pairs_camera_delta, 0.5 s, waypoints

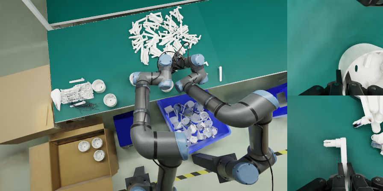R 209 -224 1304, -43 -2 90, 51 -83 23, 7. L 138 -103 1238, 5 31 95, 81 54 -22, 5. Camera 1231, 0 -27 -96

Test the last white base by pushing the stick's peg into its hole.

R: position x=+1 y=-1 z=+0 rotation rx=+0.0 ry=+0.0 rz=+0.1 grip=-7 | L: position x=-35 y=-22 z=+4 rotation rx=+0.5 ry=-14.0 rz=-50.3 grip=-5
